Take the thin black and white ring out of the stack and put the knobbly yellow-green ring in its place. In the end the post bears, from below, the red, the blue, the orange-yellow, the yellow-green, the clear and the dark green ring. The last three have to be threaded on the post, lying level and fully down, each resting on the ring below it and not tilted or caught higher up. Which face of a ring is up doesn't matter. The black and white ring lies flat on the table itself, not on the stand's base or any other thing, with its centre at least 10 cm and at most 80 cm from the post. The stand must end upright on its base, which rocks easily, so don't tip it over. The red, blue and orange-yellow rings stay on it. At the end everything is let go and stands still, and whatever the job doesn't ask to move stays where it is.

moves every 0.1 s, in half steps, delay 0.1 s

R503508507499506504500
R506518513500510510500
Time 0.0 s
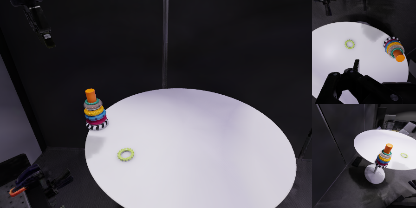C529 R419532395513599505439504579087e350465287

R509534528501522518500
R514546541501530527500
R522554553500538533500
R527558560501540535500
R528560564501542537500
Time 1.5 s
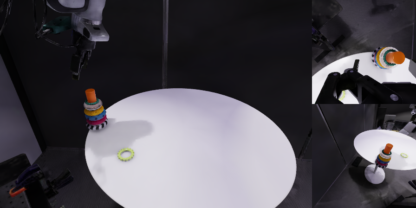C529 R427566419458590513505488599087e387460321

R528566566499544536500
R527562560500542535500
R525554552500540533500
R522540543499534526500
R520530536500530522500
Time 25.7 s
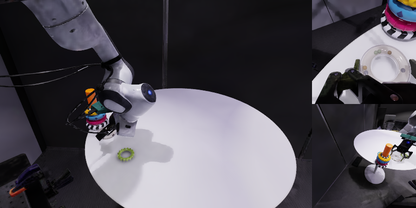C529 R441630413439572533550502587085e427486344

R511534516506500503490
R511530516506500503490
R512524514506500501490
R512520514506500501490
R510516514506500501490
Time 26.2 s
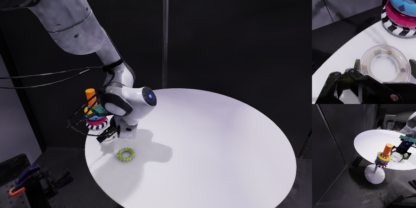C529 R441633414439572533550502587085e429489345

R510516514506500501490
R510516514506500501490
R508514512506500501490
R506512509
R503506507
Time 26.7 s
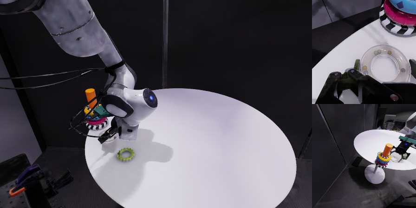C529 R442634415439571535549500587085e430490345

R501500504
hold
hold
R496498499
R496498499
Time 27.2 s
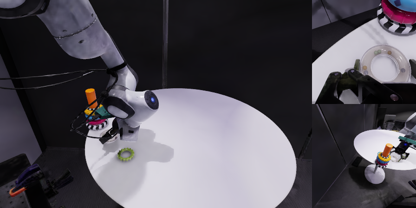C529 R442635416439571536550499587085e431491345

hold
hold
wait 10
R498498498500500500514
hold
hold
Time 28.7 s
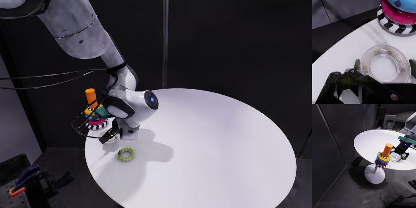C529 R442635416439570536550499587086e431491345

hold
hold
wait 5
R498480498
R497464495
R498444498
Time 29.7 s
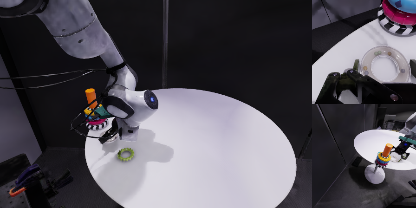C529 R442634415439571536550499587087e430490345

R496428499
R495408526
R495394550
R482384572495500505500
R470382584495500503500
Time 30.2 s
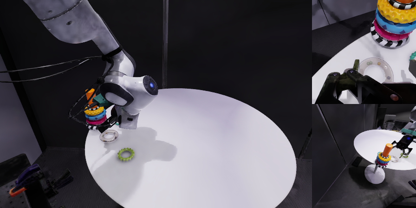C529 R442620420440570538550497586087e425483342

R448388582493498503500
R431394574493498503500
R430414556493498503500
R437432541493500503500
R458460518493500503500
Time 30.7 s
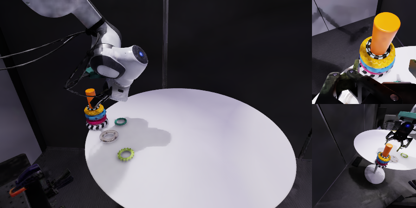C529 R432599435439570537549497587087e415475341

R477480506495502503500
R490492500495502503500
R496498499495502503500
R498498502497502504500
hold
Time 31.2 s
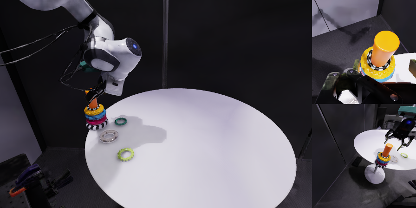C529 R429597436439571536549498587087e412473340

hold
hold
hold
hold
R501498504
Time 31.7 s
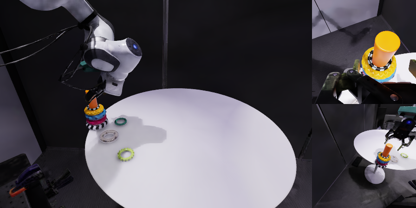C529 R429597435439571536550499587087e412473340

R501498504
R501498504
hold
hold
hold
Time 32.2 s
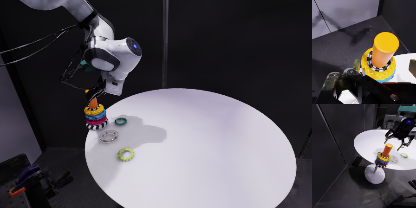C529 R429596436439570536550499587087e412473341

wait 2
R487516506
R474532509498500502500
R464544516
R464552518
R470554519
R481544515
R491540513
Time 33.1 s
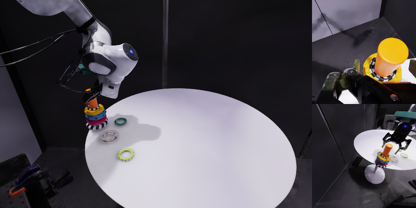C529 R422602439437569534549502587087e412475344

R498536510
R502534511
R504534511503500494500
R506534513505500495500
R508536514505500495500
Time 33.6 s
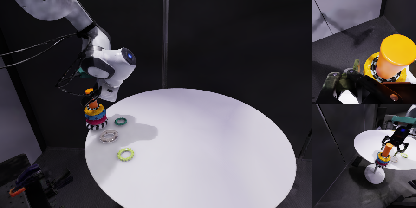C529 R421605439437570534550503587087e413477345

R508530514505500495500
R506526511505500495500
R502522511505498495500
R502518511505498495500
R502516511505498495500
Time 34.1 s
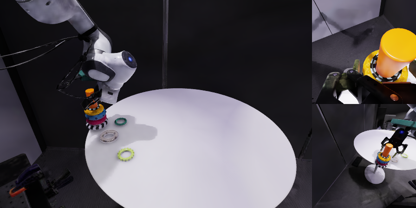C529 R422607439437570534550503586087e414478346

R504516511505498495500
R504516509505498495500
R504516509505498495500
R502514509
R503510505503500496460
R504504503502500498460
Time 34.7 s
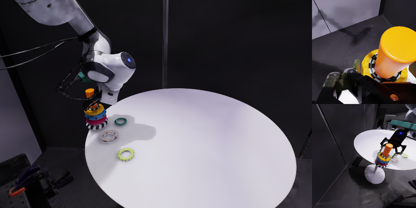C529 R422609440438570535549500587085e415479347

R504498501502500500460
R502496498500500500460
R501498496500500502460
R497500493500500502460
R497500495500500502460
